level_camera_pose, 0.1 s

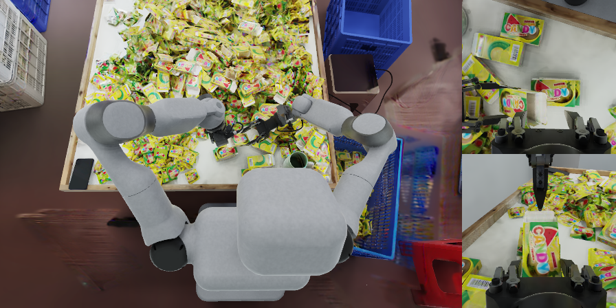R 57 1148 434, -82 49 -30, -34 1 94, 55. L -22 1083 405, 15 99 6, -92 16 -35, 57. Camera 1214, 0 95 30, 100 0 0
R514787359418549470466501594055 L495771351515599506408516465057

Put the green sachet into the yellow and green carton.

R514787358418549469465500594015 L494771351515599506407516466057
